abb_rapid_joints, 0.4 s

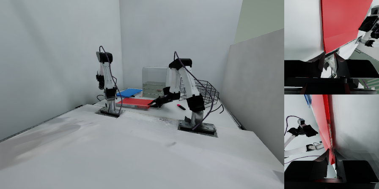R joints 40 122 33 58 -34 73, 193 49 17, 12 89 -44, -10 -43 -90, 15. L joints 57 97 45 -65 33 48, 133 360 56, 19 -64 -75, 15 -73 66, 30. Camera -700 -224 399, 89 34 -29, 36 -93 0
T_ROB_R: MoveAbsJ [39.8,121.8,32.7,57.9,-34.3,73.0], vmax, fine, tool0;
T_ROB_R: g_MoveTo 15.4;
T_ROB_L: MoveAbsJ [56.9,97.3,45.1,-64.5,33.2,47.7], vmax, fine, tool0;
T_ROB_L: g_MoveTo 30.4;

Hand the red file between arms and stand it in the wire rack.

T_ROB_R: MoveAbsJ [28.3,115.5,23.7,58.0,-47.1,63.7], vmax, fine, tool0;
T_ROB_R: g_MoveTo 0.0;
T_ROB_L: MoveAbsJ [54.1,102.4,35.9,-64.2,47.7,50.1], vmax, fine, tool0;
T_ROB_L: g_MoveTo 33.0;
